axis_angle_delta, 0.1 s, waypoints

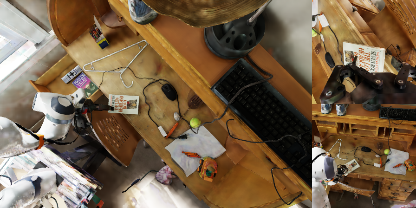R 510 -44 208, 33 -55 -77, -40 65 -64, 84. Camera 627 -287 1091, 7 5 -100, 58 -81 0

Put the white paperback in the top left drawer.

position: 1.1 -1.4 -2.2; rotation: 0.22 0.08 -0.97 0.6; gripper: 8.4
